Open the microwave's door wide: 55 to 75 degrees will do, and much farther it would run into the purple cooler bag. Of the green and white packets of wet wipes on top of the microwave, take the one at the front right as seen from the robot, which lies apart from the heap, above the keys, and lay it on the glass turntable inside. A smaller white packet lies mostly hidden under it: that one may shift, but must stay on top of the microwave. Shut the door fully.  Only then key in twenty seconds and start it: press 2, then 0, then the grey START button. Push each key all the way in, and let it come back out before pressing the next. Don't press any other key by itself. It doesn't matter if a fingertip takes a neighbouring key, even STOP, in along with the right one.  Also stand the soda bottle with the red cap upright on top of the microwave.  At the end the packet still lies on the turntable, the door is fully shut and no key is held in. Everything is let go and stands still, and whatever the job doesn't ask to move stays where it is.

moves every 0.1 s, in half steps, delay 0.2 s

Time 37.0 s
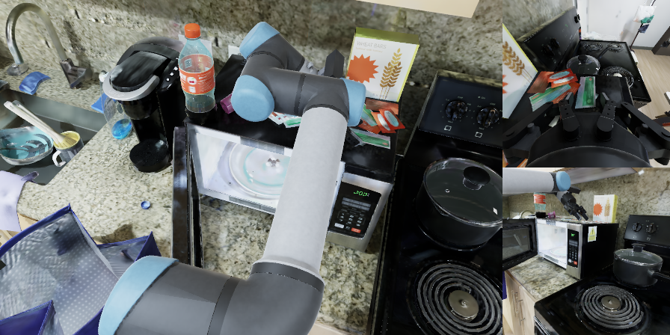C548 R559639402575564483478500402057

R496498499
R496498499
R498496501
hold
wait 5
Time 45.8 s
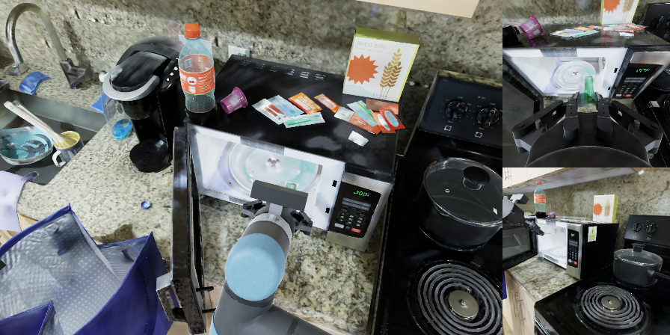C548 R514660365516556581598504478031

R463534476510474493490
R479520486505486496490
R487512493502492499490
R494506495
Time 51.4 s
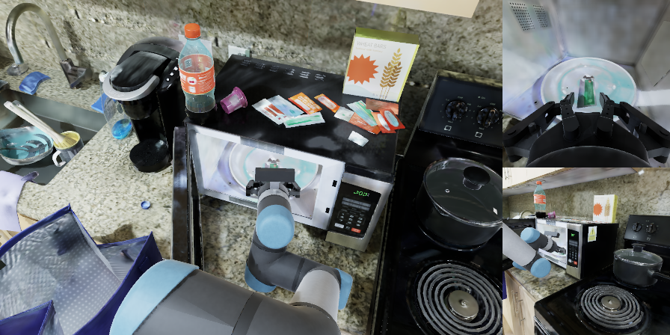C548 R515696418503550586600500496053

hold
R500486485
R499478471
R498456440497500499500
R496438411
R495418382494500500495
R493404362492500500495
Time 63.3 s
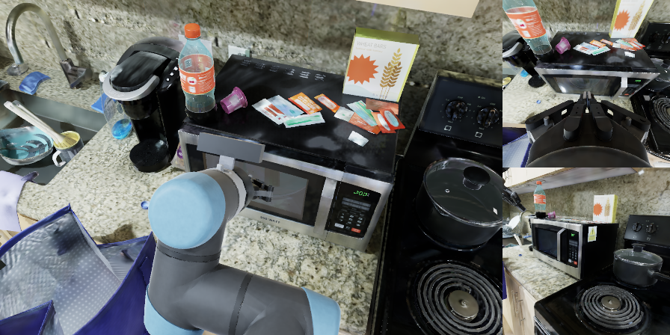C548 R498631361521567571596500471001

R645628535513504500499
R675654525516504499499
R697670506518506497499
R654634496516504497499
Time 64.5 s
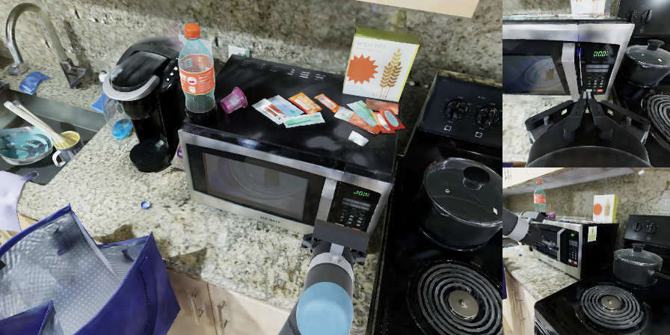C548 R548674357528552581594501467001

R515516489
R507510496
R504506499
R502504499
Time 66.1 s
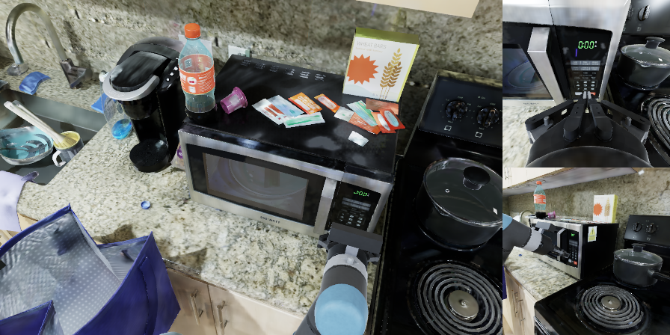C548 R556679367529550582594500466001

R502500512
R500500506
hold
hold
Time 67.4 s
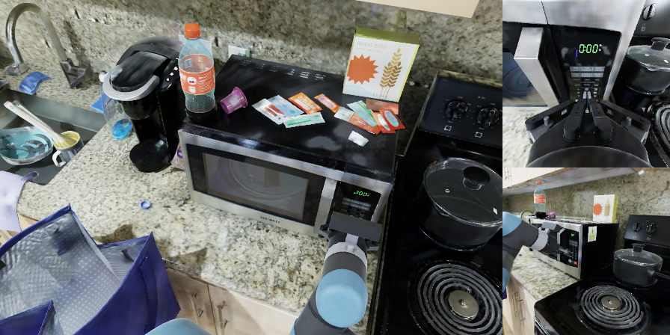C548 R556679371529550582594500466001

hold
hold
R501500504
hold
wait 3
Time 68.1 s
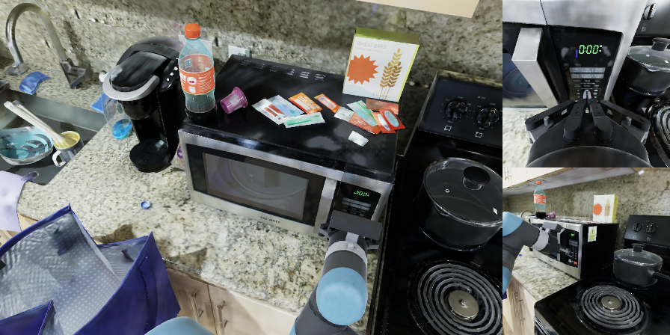C548 R557679371529550582594500466001

R500500500
R501500502
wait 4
R501500502
R500500500
hold
R499500498
R499500496
R498498494
R498498492
R498498492
R498496492
R498496492
R497496490
R497496490
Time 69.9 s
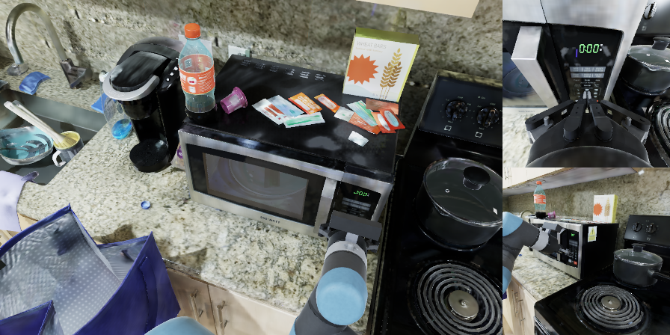C548 R556680371529550581594500466001

R497494490
R500494492
R500494492
R500494494
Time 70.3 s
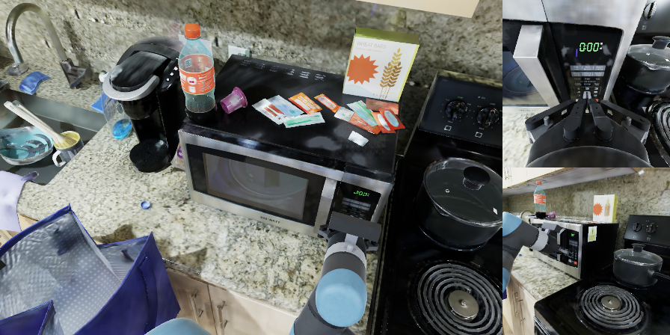C548 R556680370529550581594501466001

R501494496
R501494496
R499494498
hold
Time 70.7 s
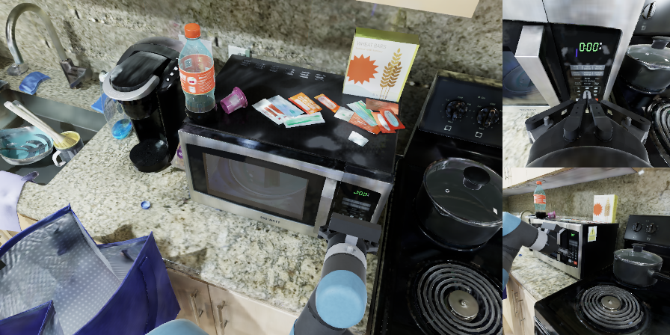C548 R556680370529550581594500466001

hold
hold
hold
R501526504
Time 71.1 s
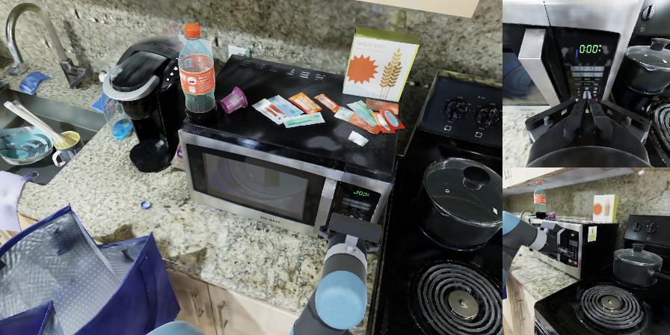C548 R556679370529550582594500466001

R504570505
R504594507
R502586506
R501566504
R499542503
R498526501
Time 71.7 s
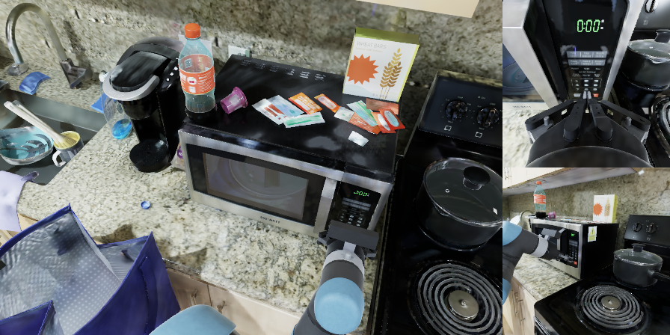C548 R557688370529549582594500466001

R498516501
R498512501
R498510501
R498506501
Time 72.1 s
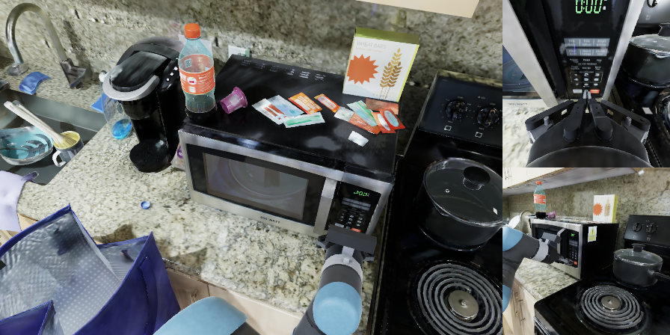C548 R557690370529549582594500466001

hold
hold
hold
hold
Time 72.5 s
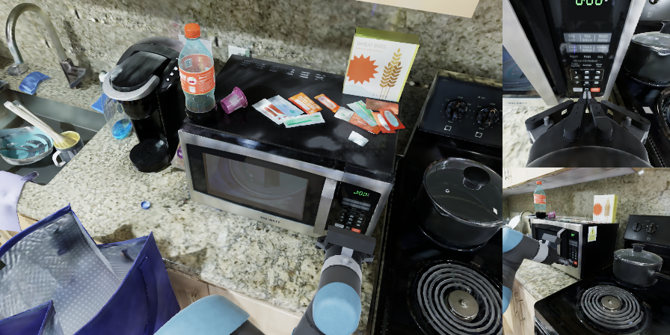C548 R556691370529550582594500466001

R501498502
R501498504
R502498506
R504498505
R504498505
R504498505
R503498503
R503500503
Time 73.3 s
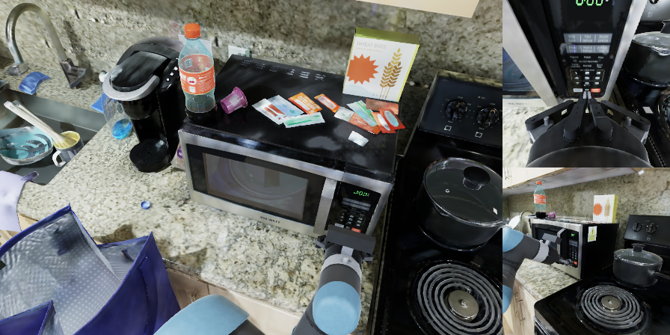C548 R557691371529550582594500466001

R501500504
hold
hold
R501500502
hold
R501500502
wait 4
R499500498
R499498496
R498498494
R498498492
R498498492
R498496492
R498496492
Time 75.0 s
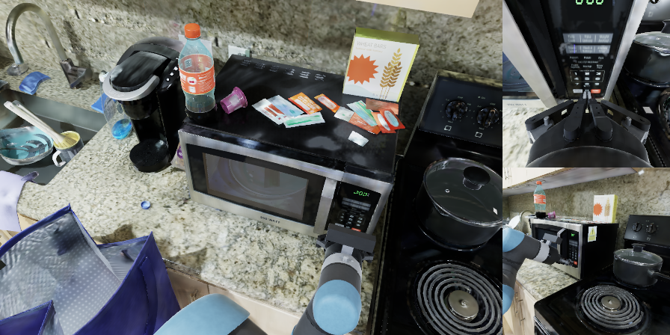C548 R557691371529550581594500466001

R497494490
R499494490
R499494490
R500492492
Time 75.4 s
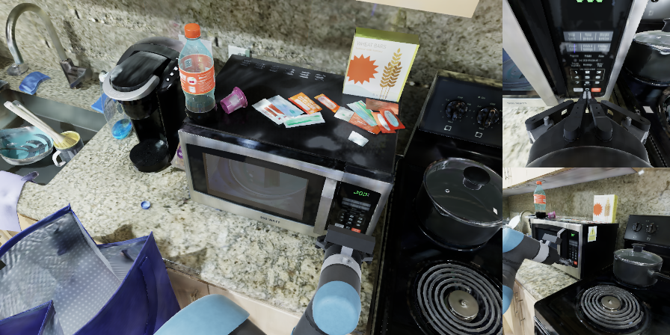C548 R556691371529550581594500466001

R500492494
R500492494
R501492496
R501494496
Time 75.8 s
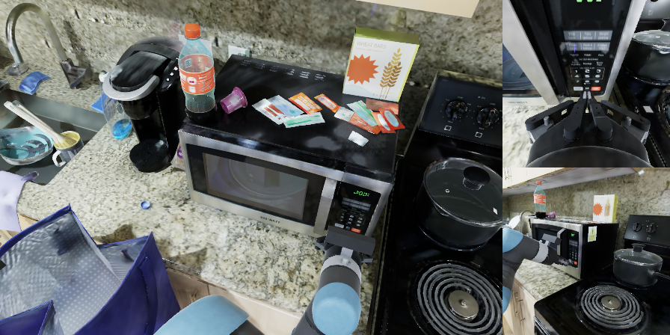C548 R556691370529550581594501466001

R499494498
hold
hold
hold
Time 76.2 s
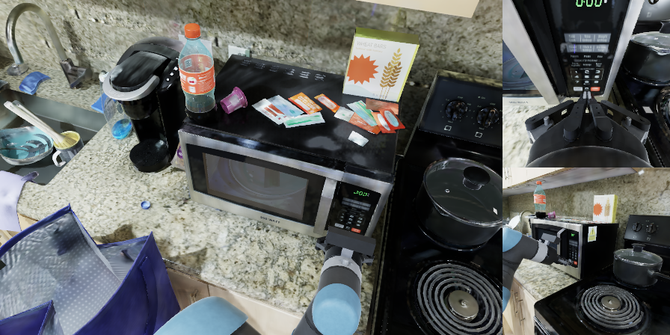C548 R556690370529550582594500466001

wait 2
R491504505
R473506515
R466508519
R470508518
R478508515
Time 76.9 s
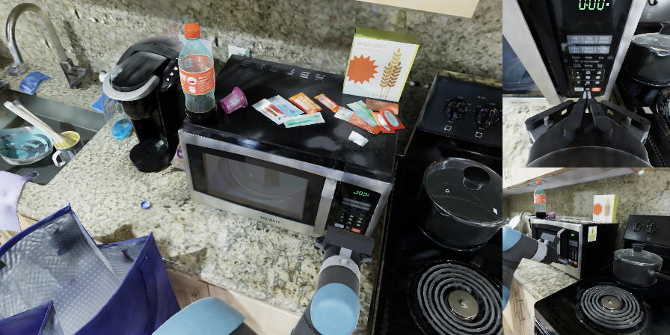C548 R554690370529550582594500466001

R488508510
R494506506
R497506503
R499506503
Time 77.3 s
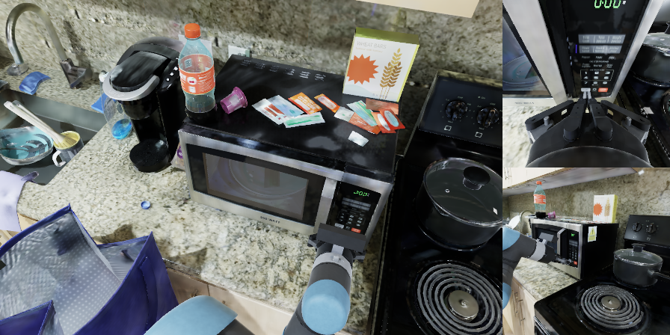C548 R552691372529550582594500466001

R499506503
R501504502
hold
hold
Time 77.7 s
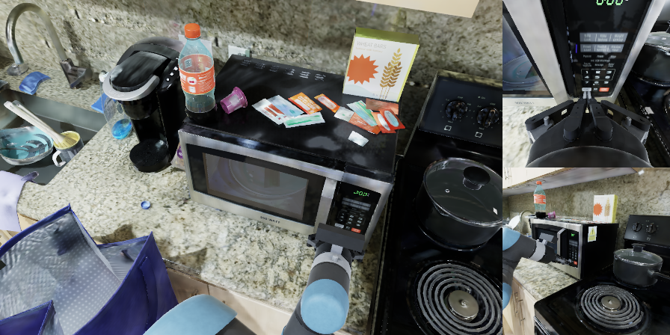C548 R552691372529550582594500466001

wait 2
R501500502
R501500504
R502500506
R501500504
R501500504
hold
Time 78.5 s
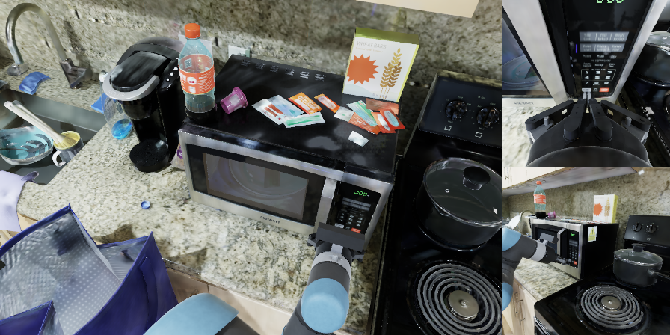C548 R552691373529550582594500466001

hold
hold
hold
R501502502
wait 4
R501500502
R500500500
hold
R499500498
R499498496
R498498494
R498498492
R498496494
R497496490
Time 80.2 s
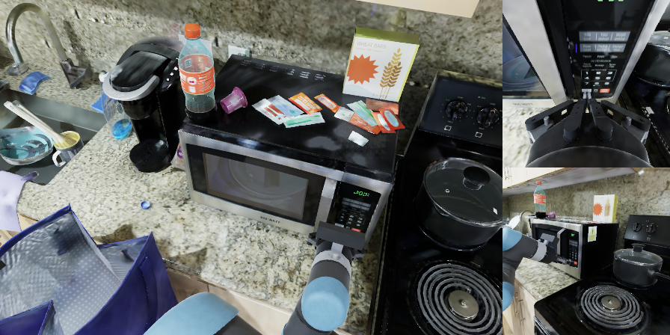C548 R552692373529550581594500466001

R496494487
R494480468
R490466449
R485448425
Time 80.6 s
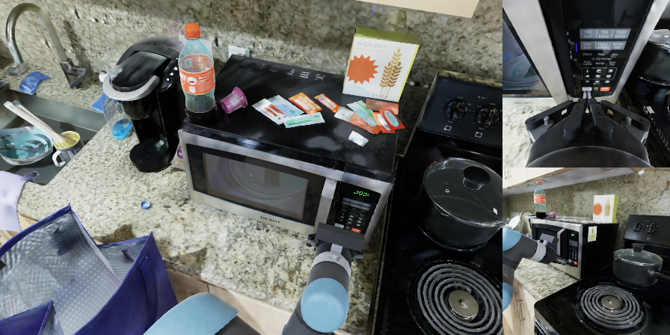C548 R551692372529551581594500466001

R480434403
R476426390502500499521
R474422382502500499521
R476426388500500500540
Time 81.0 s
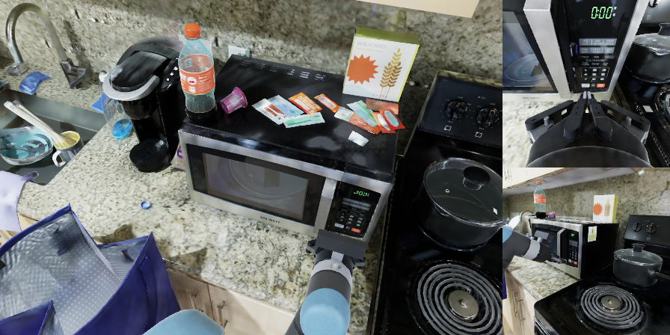C548 R550686363529550581594501466001

R476432396499500498540
R480446416499500498540
R486458435499500498540
R491472457501500497540
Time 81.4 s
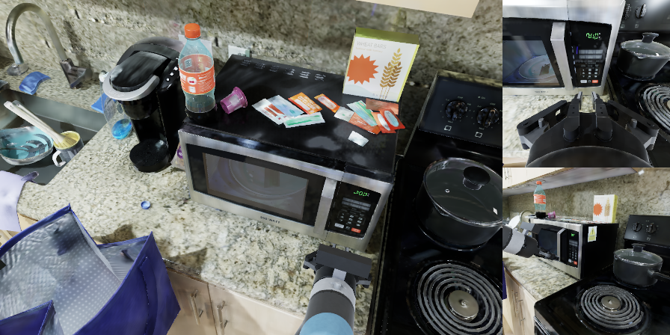C548 R547678350529550581594501466029

R494482473502500499540
R497488484502500499540
R497492490500500500532
R498494494500500500521
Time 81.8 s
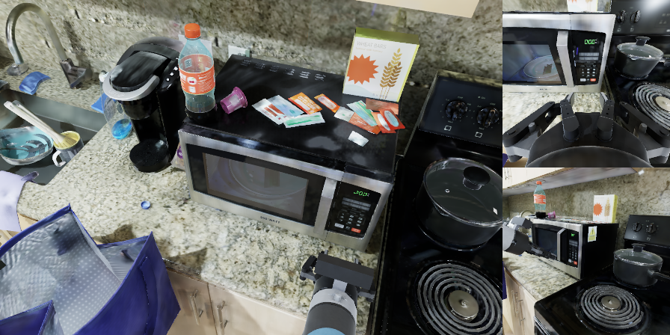C548 R546675346529550581594500466064

R499496496499500498511
R499496496
hold
hold
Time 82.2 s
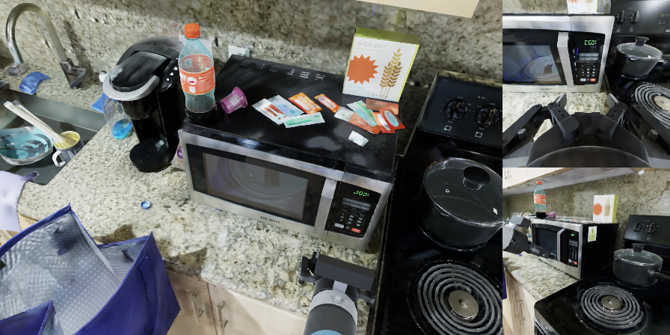C548 R546674345529550581594500466085

hold
hold
hold
hold
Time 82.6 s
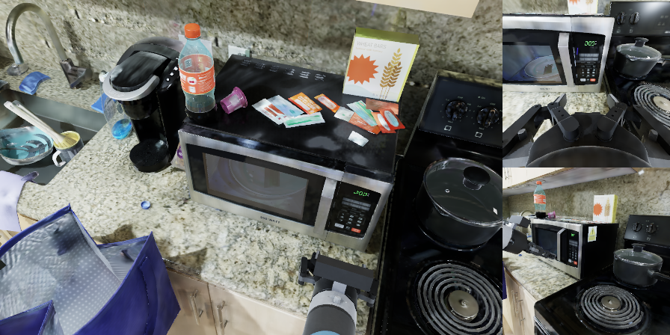C548 R546674345529550581594500466085

hold
hold
hold
hold
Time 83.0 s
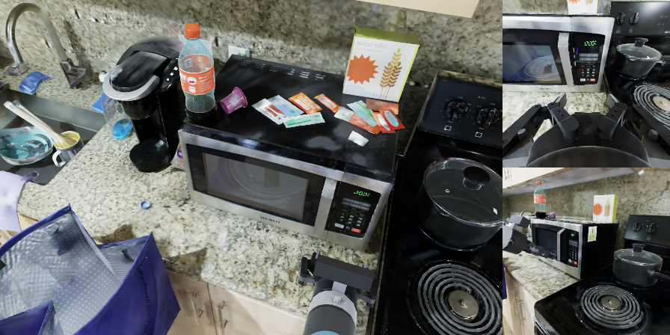C548 R546674345529550581594500466085

hold
hold
hold
hold
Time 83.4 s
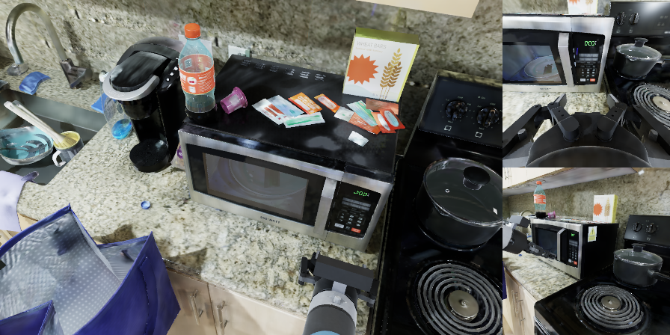C548 R546674345529550581594500466085

hold
hold
hold
hold
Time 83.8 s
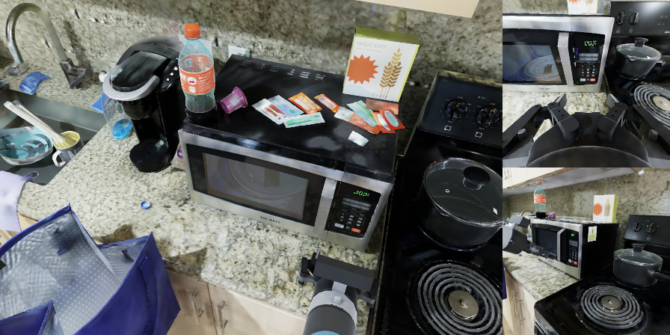C548 R546674345529550581594500466085

done
